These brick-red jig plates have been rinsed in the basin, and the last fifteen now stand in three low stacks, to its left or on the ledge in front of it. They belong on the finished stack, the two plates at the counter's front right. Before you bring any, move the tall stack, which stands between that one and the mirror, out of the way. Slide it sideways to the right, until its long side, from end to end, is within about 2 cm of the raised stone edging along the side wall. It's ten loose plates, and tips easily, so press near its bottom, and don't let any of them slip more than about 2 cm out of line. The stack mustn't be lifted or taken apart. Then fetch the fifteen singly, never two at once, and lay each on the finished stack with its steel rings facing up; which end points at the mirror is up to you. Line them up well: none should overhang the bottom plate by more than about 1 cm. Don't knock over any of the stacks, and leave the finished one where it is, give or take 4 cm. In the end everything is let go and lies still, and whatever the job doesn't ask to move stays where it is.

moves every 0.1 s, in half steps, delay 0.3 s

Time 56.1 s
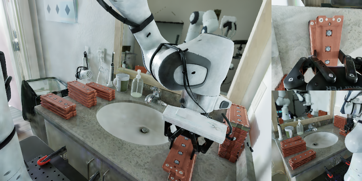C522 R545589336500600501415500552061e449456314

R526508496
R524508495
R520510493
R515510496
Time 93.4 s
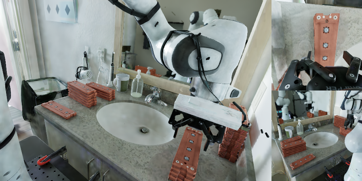C522 R548577338499600500413499549088e445455312

R346458590500466496500
R345470592500454496500
R349480592498446495500
R352488591498438495500
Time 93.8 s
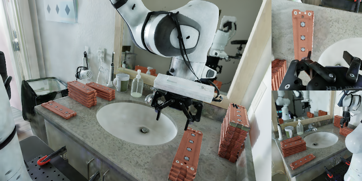C522 R530569351498600501407498537088e434453304

R354494587498434495500
R354500581498430495500
R353504574500428496500
R350508566500428496500
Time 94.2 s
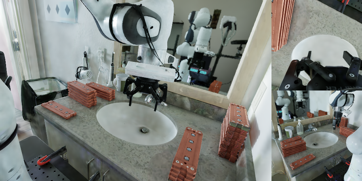C522 R506567368498600501400498509088e425453296

R345512562502428496500
R341516556502428496500
R338520552503428497500
R338528548505430498500
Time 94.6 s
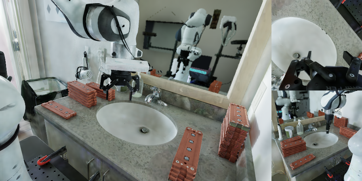C522 R482568380499600498404499473088e421454291

R338532548507430499500
R341542547506432501500
R341548547506434501500
R345560551504444500500
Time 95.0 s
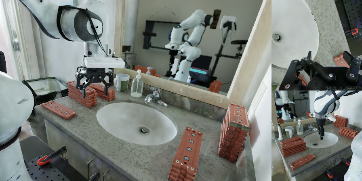C522 R456572387500600498420499440088e421454287

R350572555504454500500
R367588556502466501500
R384600557500478500500
R413604550499488502500
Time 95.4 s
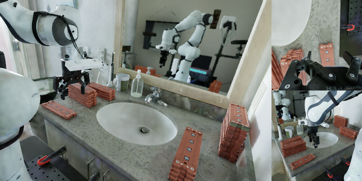C522 R431578393501600500442500419088e423454291

R434604548
R458586541
R473572536
R482546531
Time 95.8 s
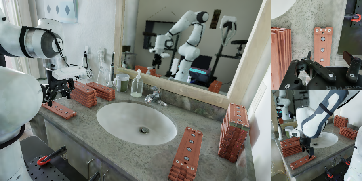C522 R417592397501600500452501412088e423452305

R486526527
R487512525
R488504523
R489502521
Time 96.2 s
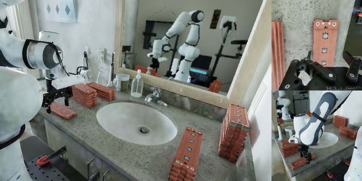C522 R415600399500600498452499412088e423453316

R489504519
R493506517
R498506510
R499504506
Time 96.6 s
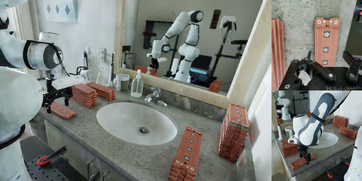C522 R414600400500600500451500413088e423453318

R503502503
hold
hold
hold
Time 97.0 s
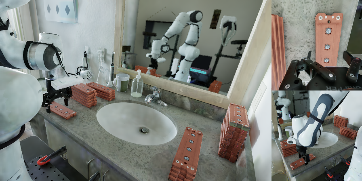C522 R413601402500600500451500413088e423453320

hold
hold
R501498498501500498460
R501498498501500498460
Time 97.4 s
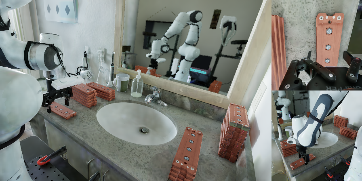C522 R413601402500600500450500413088e423453320

R501498498501500498460
R503498499501500498460
R503498497501500498460
R503498497500500500460
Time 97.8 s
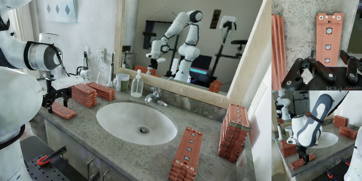C522 R413601402500600500450500413065e423453320

R503498497500500500460
R503498497500500500460
R503498497
R503498497
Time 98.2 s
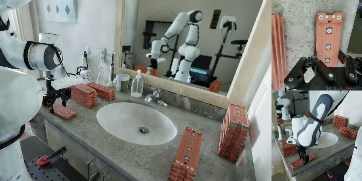C522 R413601402500600500450500413061e423453320

R503498497
R503498497
R509484495
R514472493
R537450479
R561432465500500500490
R597420446500506500490
R623414431500514500490
R642420417502528501490
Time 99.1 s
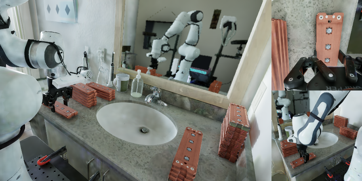C522 R417597401500600500448500414061e423453314

R647426411502538501490
R649434407502550501490
R646440408502558501490
R646446413502566501490
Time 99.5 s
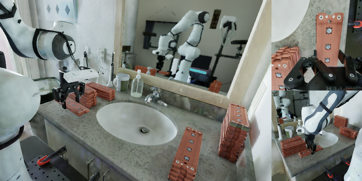C522 R439586392501600499436500423061e423453298

R647452415502570501490
R647458417500572500490
R648462420499574502490
R651462423499574502490
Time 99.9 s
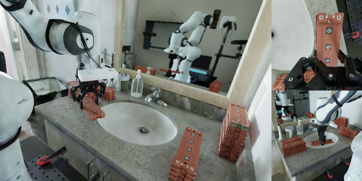C522 R463579379501600500414501448061e418455285

R655462427497574501490
R661466430497574503490
R664474431496574505490
R669484431493572506490
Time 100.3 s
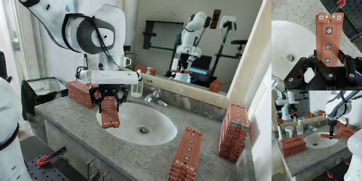C522 R486574365502600502401502485061e414456284

R673490431493572506490
R676498430493562506490
R680502431493554506490
R672512439493538506490
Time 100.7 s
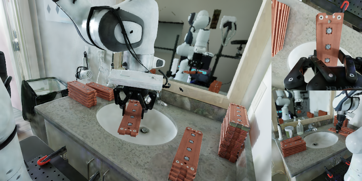C522 R510569353503600504403502524061e418454290

R664520447495528507490
R640534462497514507490
R623542472498504506490
R591546487
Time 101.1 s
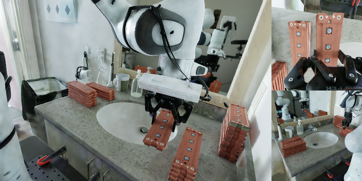C522 R533569340503600501412502547061e430453300

R568548499
R544534508
R529518513
R522506514
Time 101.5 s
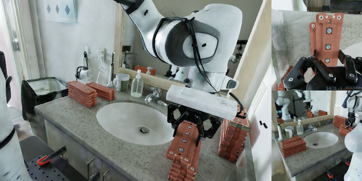C522 R546575334501600499414501551061e442454308

R520498515
R518498514
R516500513
R514502513
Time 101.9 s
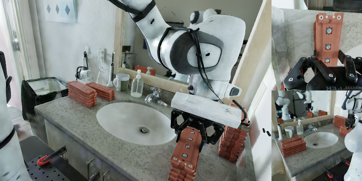C522 R548577334500600498414501550061e446455311

R509504508
R507504505
R503502503
hold
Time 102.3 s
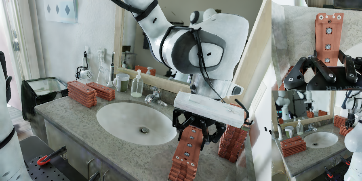C522 R550577335501600500413501549061e447455312

hold
R496498500
R496498500
R496498500
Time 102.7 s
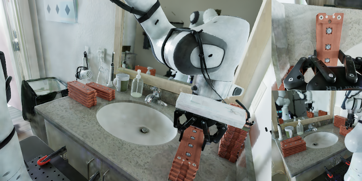C522 R550578336500600500413501548061e448455313

R496498500500502500514
R496498500500502500513
R496498500500502500513
R496498500500502500507
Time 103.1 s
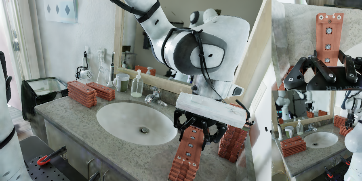C522 R550578336500600500413501548061e448455313

R496498500
R494500499
R494500499
R494502499
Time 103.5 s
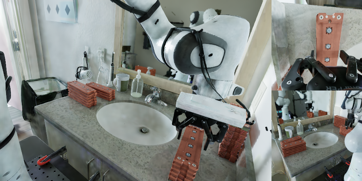C522 R551577336501600500413501548074e447455313

R494502499
R494502498
R494502498
R491488501499500502514
R490474502500498500514
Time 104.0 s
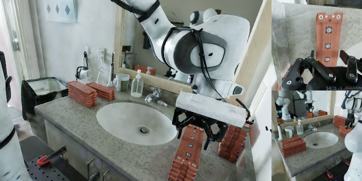C522 R551577336501600500413501549074e447455313

R472454520500498500511
R455440535
R425438563498492499500
R402440586498486499500
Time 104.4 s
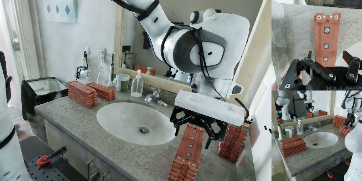C522 R549575337500600501413500549088e445455311

R387452606498474499500
R381460614497466497500
R383472615497454497500
R387480617497446497500
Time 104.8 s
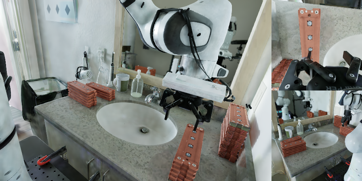C522 R537566350499600501410498544088e437453306

R390488614497440497500
R393492613497434497500
R392498610497432497500
R390500609496430498500
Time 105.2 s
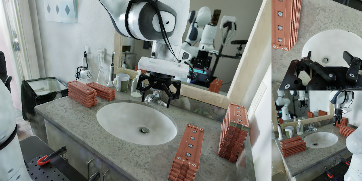C522 R518562371499600502402499522088e430452303

R382504606496430498500
R377506604498430499500
R370510599500430500500
R367512597499430502500
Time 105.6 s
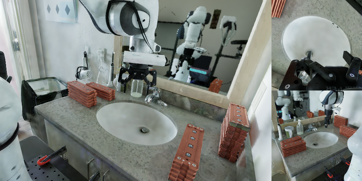C522 R500562389501600500401501489088e428452303

R363518591501432503500
R361522590501432503500
R362530589501434503500
R361536590501436503500
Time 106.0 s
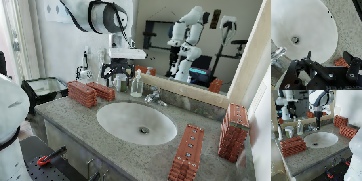C522 R478563403501600499410501456088e427452305

R363544596502446501500
R363548600501454503500
R375552603501466503500
R388556604500476504500
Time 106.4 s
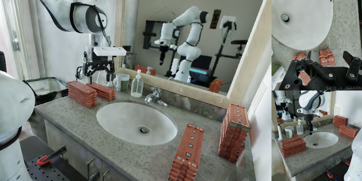C522 R455566414502600499427501431088e426452309

R412560597500486504500
R430564587500494504500
R455562570
R472556555
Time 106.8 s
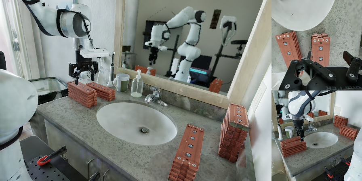C522 R437572424502600499439501421088e426453318

R486540542
R494524534
R496512531
R496506529
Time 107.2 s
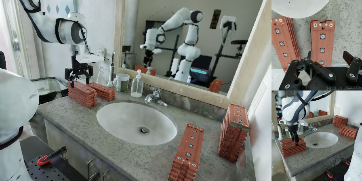C522 R431580430501600499439499421088e426454327

R495506526
R497508523
R498508514
R503506508
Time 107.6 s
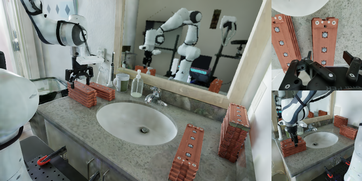C522 R430580432500600499439500421088e427455329

R503502503
R504500500
R503498499
R502496496
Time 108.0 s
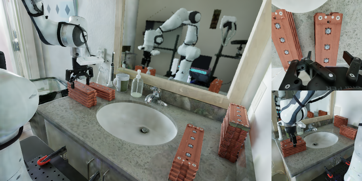C522 R430582434500600499439500421088e427456331

R502496496
R502496496
R502498496
R502498496
R502498496
R502498496
R502498496
R502498496
R502498496
R502498496
R500498496
R500500496
R500500496
R500502496
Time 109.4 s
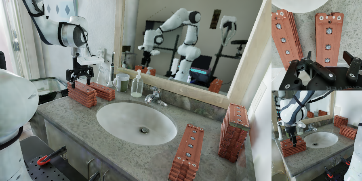C522 R430581434500600500439500421088e427456331

R500502496
hold
hold
hold
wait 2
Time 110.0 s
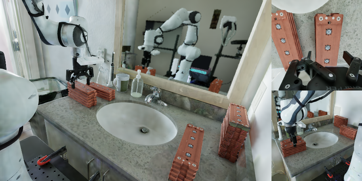C522 R430581434500600500439500421088e427456331

R500500500500500500460
R500500500500500500460
R500500500500500500460
R500500500500500500460
R500500500500500500460
R498500499500500500460
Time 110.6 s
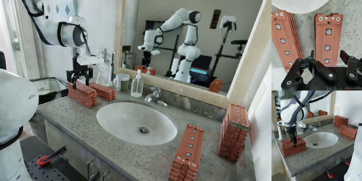C522 R430581434500600500439500421065e427456331

R498500499500500500460
R498500499500500500460
hold
hold
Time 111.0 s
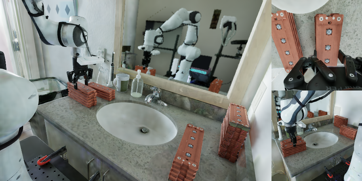C522 R431581434500600500439500421061e427455331

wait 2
R504486495
R508474492
R533454473
R557438453
R593428425500510500490
R618426403502516501490
R631434387501530503490
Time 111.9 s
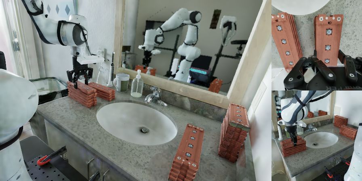C522 R433578431501600499439500421061e427455326

R635442378503540503490
R634450377503550503490
R631458378503558503490
R630464380503566503490
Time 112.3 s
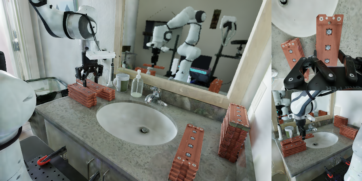C522 R453570417502600499429501429061e426452313

R631468382502570501490
R633472383502572501490
R635474384500572500490
R637476385500572500490
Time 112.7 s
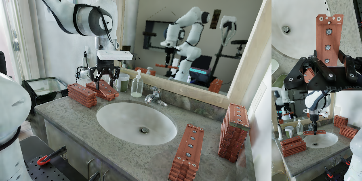C522 R474565398501600500411500454061e424452301

R639480385500572500490
R640484386500574500490
R642486387500574500490
R647488391500572500490
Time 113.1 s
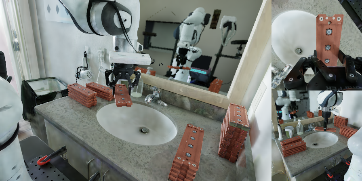C522 R495563380501600500401501488061e422453296

R653492396500570500490
R660502397497562501490
R666510397496554500490
R664522403496540500490
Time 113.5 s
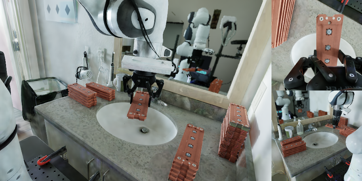C522 R514562361501600502403500523061e423453296

R661530410496530500490
R640540427496518500490
R623544442497508501490
R593546466
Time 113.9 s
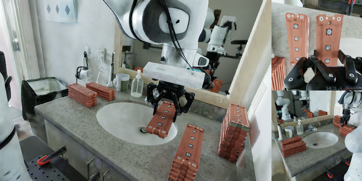C522 R534564344501600501411500545061e431452301

R573544483
R552528496
R540512502
R535500504
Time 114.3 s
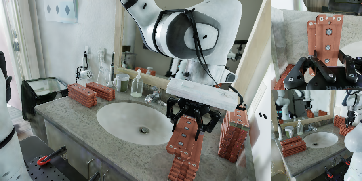C522 R545571336500600499412501548061e440453307

R533494505
R531494504
R527498503
R520502500
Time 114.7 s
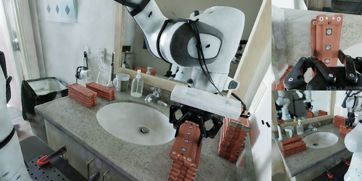C522 R546573336500600498412500548061e444454310

R511504500
hold
hold
R495498502
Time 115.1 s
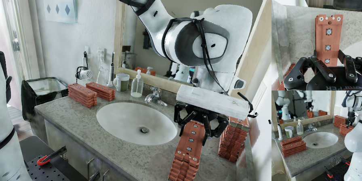C522 R550573336500600500412500548061e445454311

R495496502
R495496502
R495496502
R496496500
R496496500
R496496500
R496496500503500499514
R496496500502500501513
R494498499500500500513
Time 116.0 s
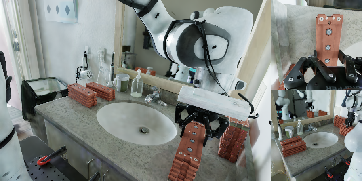C522 R550573336500600499412500548061e446455311

R494502499500500500507
R492506499
R493510497
R493508497
